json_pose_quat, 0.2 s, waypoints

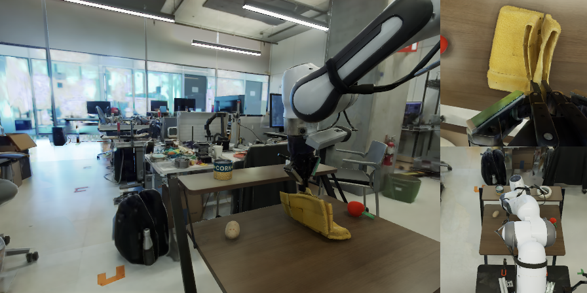R 729 29 130, 0 -19 -98, -12 97 -19, 8. Camera 265 518 357, 90 -40 -17, -41 -91 3
{"arm": {"position": [0.729, 0.029, 0.130], "rotation": [0.004, 0.061, -0.994, 0.094], "gripper": 0.008}}

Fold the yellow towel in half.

{"arm": {"position": [0.732, -0.021, 0.143], "rotation": [0.013, 0.067, -0.994, -0.083], "gripper": 0.000}}
